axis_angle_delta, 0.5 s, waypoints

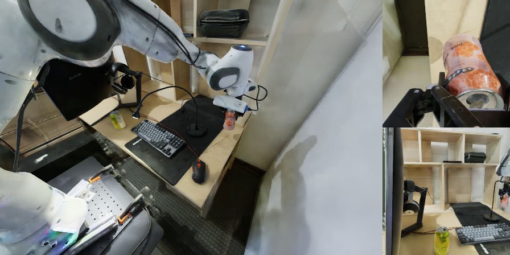R 746 -270 155, 23 -1 -97, -1 100 -1, 63. Camera 159 -420 554, 62 44 -65, 58 -81 0

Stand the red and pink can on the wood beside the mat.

position: 1.7 -0.7 -7.3; rotation: 0.16 -0.98 -0.08 2.6; gripper: 6.3
